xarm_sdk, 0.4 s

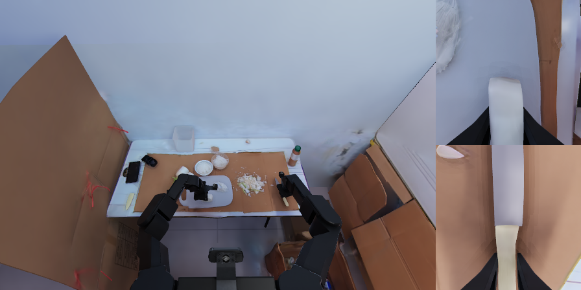R 554 -361 17, 0 1 -100, 17 -98 -1, 18. L 533 93 43, 1 -35 -94, -100 0 -1, 26. Camera -74 16 1183, 66 1 -75, 0 -100 -1
right.set_servo_cartesian([554.0, -360.5, 16.7, -179.5, 0.0, 9.9])
right.set_gripper_position(157)
left.set_servo_cartesian([532.8, 93.0, 43.0, -179.4, -20.4, -90.0])
left.set_gripper_position(225)

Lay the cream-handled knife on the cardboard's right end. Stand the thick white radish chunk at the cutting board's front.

right.set_servo_cartesian([554.1, -361.0, 16.5, -179.6, 0.0, 9.9])
right.set_gripper_position(57)
left.set_servo_cartesian([531.7, 94.0, 40.6, -179.9, -20.4, -89.6])
left.set_gripper_position(122)
